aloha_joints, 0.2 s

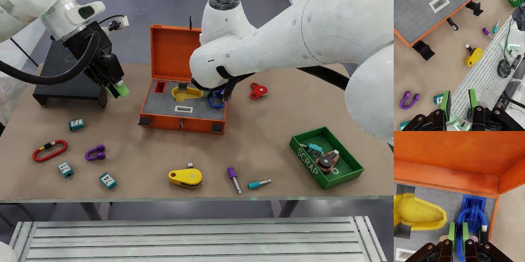R joints 49 22 -18 -107 1 141 34, 588 -58 77, 22 3 -98, 3 -100 -3, 8. L joints 2 -5 -12 -120 -35 99 37, 436 184 215, -31 -51 -80, -47 -65 59, 28. Camera -135 12 713, 66 -3 -75, -2 -100 2
[0.034, -0.080, -0.213, -2.088, -0.603, 1.736, 0.652, 0.34, 0.852, 0.386, -0.320, -1.872, 0.026, 2.462, 0.592, 0.09]

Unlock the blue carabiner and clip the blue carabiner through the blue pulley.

[0.034, -0.080, -0.213, -2.088, -0.603, 1.736, 0.652, 0.35, 0.893, 0.421, -0.361, -1.824, 0.003, 2.419, 0.778, 0.00]
